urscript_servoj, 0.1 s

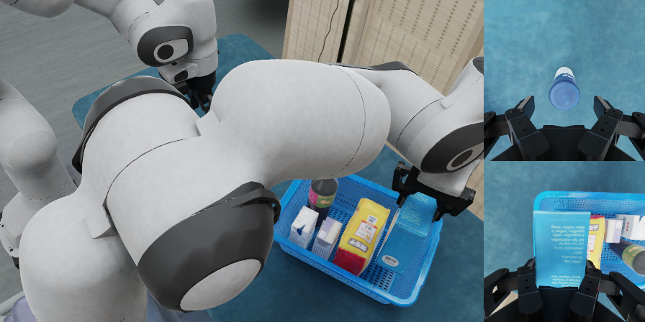R joints -28 10 23 -112 -5 121 106, 587 -315 270, 0 0 -100, -43 90 0, 53. L joints 11 -18 -21 -152 -9 135 132, 397 186 211, 0 0 -100, -1 100 0, 77. Camera 60 -496 947, 35 53 -77, 83 -55 0
servoj([-0.4959, 0.1709, 0.4015, -1.9590, -0.0786, 2.1166, 1.8582]) # right
rq_move(97) # right
servoj([0.1913, -0.3188, -0.3619, -2.6583, -0.1543, 2.3522, 2.3039]) # left
rq_move(24) # left

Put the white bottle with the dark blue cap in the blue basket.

servoj([-0.4940, 0.1790, 0.3993, -1.9692, -0.0847, 2.1343, 1.8618]) # right
rq_move(217) # right
servoj([0.1936, -0.3016, -0.3655, -2.6648, -0.1500, 2.3755, 2.3001]) # left
rq_move(23) # left
